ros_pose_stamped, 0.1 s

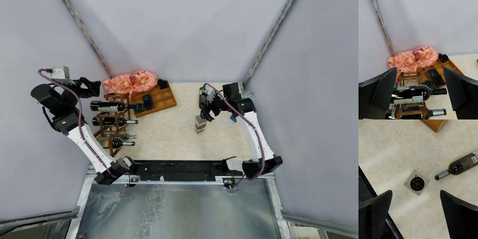R 278 -155 307, 41 64 -65, 85 -53 1, 86. L 310 409 506, 100 -10 -1, -10 -100 1, 86. Camera -140 -20 973, 47 2 -88, 1 -100 -2
right_pose: {position: {x: 0.2779, y: -0.1548, z: 0.3069}, orientation: {x: -0.792, y: -0.444, z: -0.368, w: 0.200}}
right_gripper: {position: 0.0863}
left_pose: {position: {x: 0.3104, y: 0.4085, z: 0.5058}, orientation: {x: 0.710, y: -0.030, z: 0.703, w: 0.039}}
left_gripper: {position: 0.0864}

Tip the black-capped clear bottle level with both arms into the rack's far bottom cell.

right_pose: {position: {x: 0.2813, y: -0.1525, z: 0.2988}, orientation: {x: -0.794, y: -0.442, z: -0.366, w: 0.200}}
right_gripper: {position: 0.0870}
left_pose: {position: {x: 0.3105, y: 0.4039, z: 0.5025}, orientation: {x: 0.709, y: -0.026, z: 0.703, w: 0.035}}
left_gripper: {position: 0.0869}
